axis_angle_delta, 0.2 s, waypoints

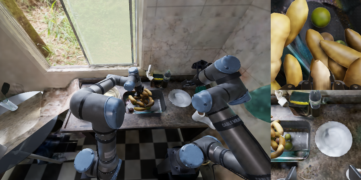R 371 -358 518, 43 1 -90, 2 -100 0, 88. L 518 -51 221, -10 -22 -97, 83 -56 4, 26. Camera -100 15 1060, 64 -2 -77, -3 -100 -1

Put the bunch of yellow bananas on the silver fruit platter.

left position: 0.8 2.8 -0.2; rotation: 0.28 -0.15 -0.95 3.7; gripper: 0.0
